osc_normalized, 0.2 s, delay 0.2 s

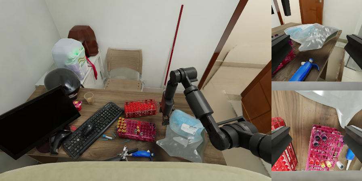R 546 -170 159, 0 0 -100, -100 -4 0, 78. L 318 -35 158, 37 -91 -17, -93 -38 0, 78. Base. Camera 120 -2 865, 68 0 -73, 0 -100 1

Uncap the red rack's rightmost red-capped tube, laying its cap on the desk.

[0.000, 0.000, 0.000, 0.000, 0.000, 0.000, -1.00, 0.000, 0.000, 0.000, 0.000, 0.000, 0.000, -1.00, 0.063, -0.010, 0.011]
